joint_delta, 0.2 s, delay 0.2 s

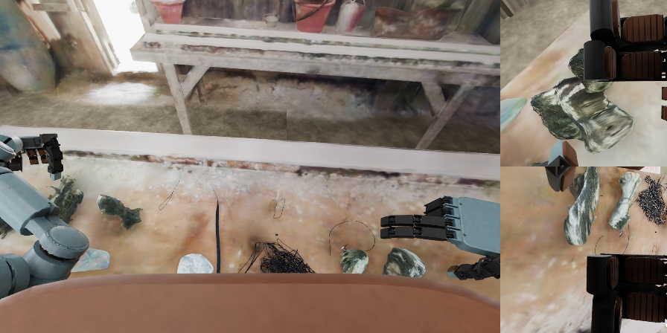R joints 104 -62 104 64 -72 94 -103, 262 -416 133, 1 0 -100, -68 -73 -1, 142, tips -78 -43 123, -124 -202 93, -99 -215 89, -14 -82 61, 5 -92 53. L joints -119 -96 -144 95 14 -50 -138, 498 610 123, -54 -8 -84, 41 84 -34, 128, tips -80 53 119, -111 197 99, -85 208 96, -12 82 60, 8 92 53. Torso joints 171. Base. Head 0 50. Camera 59 -1 679, 64 0 -77, 0 -100 0

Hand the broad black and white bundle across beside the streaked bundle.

R500500500500500500500503t500500500i500500500m500500500r500500500l500500500 L556502506459459564488502t500500500i500500500m500500500r500500500l500500500 B500500500
